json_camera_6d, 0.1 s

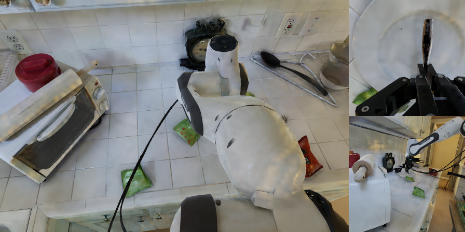R 159 -51 869, 11 39 91, -80 -50 31, 8. Camera 763, 0 -54 -84
{"arm": {"position": [0.159, -0.051, 0.869], "rotation": [-0.582, 0.772, -0.255, -0.805, -0.504, 0.313], "gripper": 0.008}}

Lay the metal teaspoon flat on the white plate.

{"arm": {"position": [0.163, -0.054, 0.869], "rotation": [-0.586, 0.771, -0.249, -0.802, -0.507, 0.316], "gripper": 0.000}}
